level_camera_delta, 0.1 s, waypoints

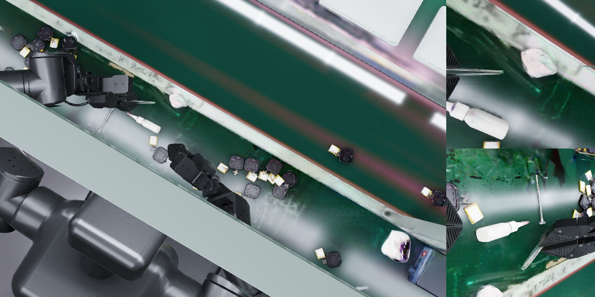R -151 1424 64, -55 71 45, 64 1 77, 0. L -277 1446 210, 37 93 -2, -3 0 -100, 9. Camera 1507, 0 100 5, 100 0 0

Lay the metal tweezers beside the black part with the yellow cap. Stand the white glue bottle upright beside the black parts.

R497501504501500499540 L500499500500496500491
